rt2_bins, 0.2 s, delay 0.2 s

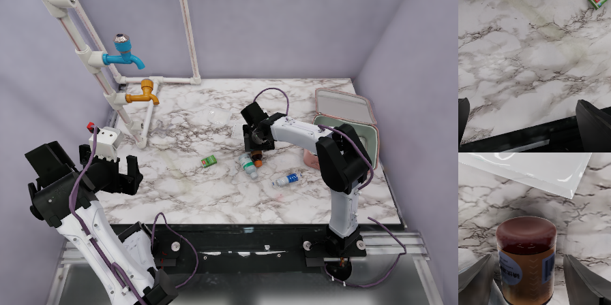R 365 -72 33, 40 4 -91, 9 -100 0, 59. L 161 326 263, 74 -20 -64, -26 -97 1, 89. Camera -110 44 852, 49 -1 -87, -1 -100 0

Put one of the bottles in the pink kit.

0 128 128 128 128 127 128 200 128 128 128 128 128 128 0
